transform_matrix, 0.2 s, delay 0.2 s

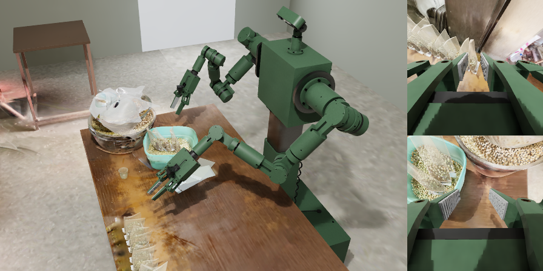R 447 -364 177, 51 5 -86, 10 -99 0, 60. L 718 245 190, 78 7 -62, 28 -93 25, 26. Camera 953 1475 1314, -28 -78 -56, -94 34 0
right matrix: 0.854 0.105 0.510 0.447 0.090 -0.994 0.054 -0.364 0.512 0.000 -0.859 0.177; gripper: 0.060
left matrix: 0.560 0.277 0.781 0.718 0.365 -0.929 0.068 0.245 0.744 0.247 -0.621 0.190; gripper: 0.026

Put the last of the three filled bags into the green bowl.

right matrix: 0.853 0.105 0.510 0.447 0.090 -0.994 0.054 -0.364 0.513 0.000 -0.858 0.178; gripper: 0.061
left matrix: 0.549 0.320 0.772 0.748 0.383 -0.917 0.108 0.260 0.743 0.237 -0.626 0.156; gripper: 0.028
